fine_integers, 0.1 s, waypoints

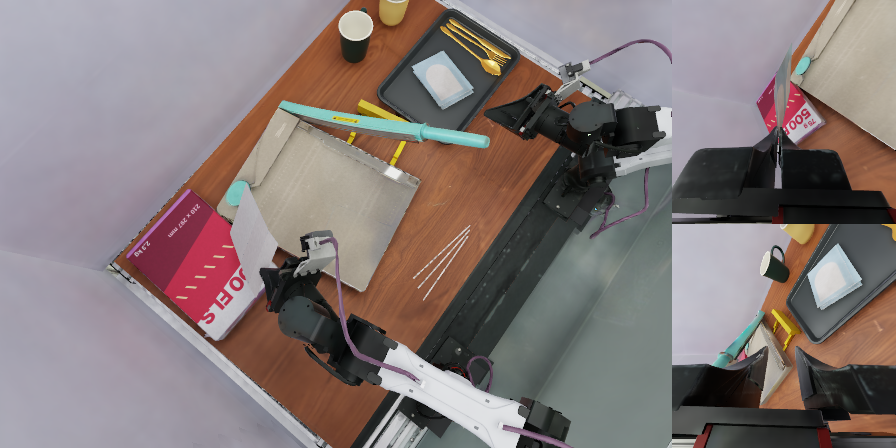R 260 -219 179, 94 -14 -32, -34 -51 -79, 43. L 415 348 233, 89 -22 -41, -45 -62 -64, 1. Camera 268 330 954, 14 -18 -97, -78 -62 0
26035,-21876,17941,-18815,11883,-14711,4284,41502,34797,23251,-21076,11791,-15107,134

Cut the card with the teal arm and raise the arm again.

24046,-20985,21749,-20664,9387,-16405,4664,40983,33394,22348,-24215,10849,-15756,0
